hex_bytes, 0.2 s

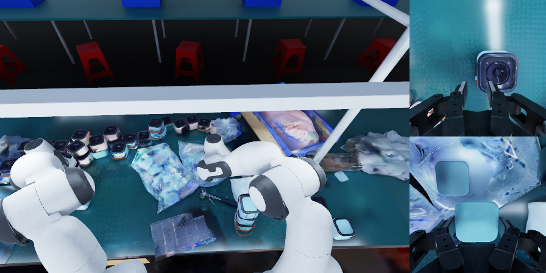R 55 1032 596, 2 100 0, 100 -2 3, 61. L -675 975 512, 1 100 0, -3 0 -100, 30. Camera 1114, 1 76 65, 100 -1 0

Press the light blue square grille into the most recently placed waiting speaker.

7C782B7E67FF7F87FA864800800800800800800A5A
